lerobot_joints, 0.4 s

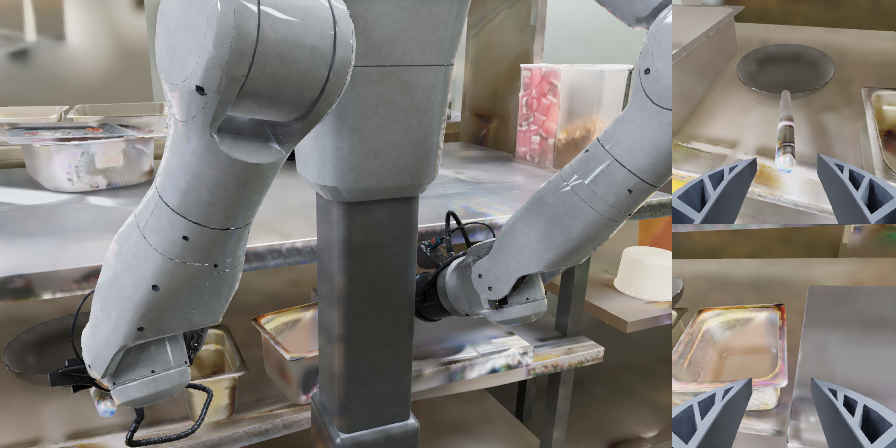R joints 37 74 -113 -88 2 -27 -15, 125 -114 179, 84 21 -50, 21 -98 -7, 41. L joints 142 -100 -111 -84 -6 -27 -14, 108 315 166, 82 21 -54, 25 -97 0, 53. Camera -618 240 575, 90 -31 -29, -32 -95 0
{"right_j1.pos": 37.1, "right_j2.pos": 74.0, "right_j3.pos": -112.6, "right_j4.pos": -87.7, "right_j5.pos": 2.4, "right_j6.pos": -27.5, "right_j7.pos": -14.7, "right_grip.pos": 45, "left_j1.pos": 142.5, "left_j2.pos": -99.9, "left_j3.pos": -110.8, "left_j4.pos": -83.6, "left_j5.pos": -6.4, "left_j6.pos": -26.9, "left_j7.pos": -14.0, "left_grip.pos": 59}

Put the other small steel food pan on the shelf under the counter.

{"done": true}
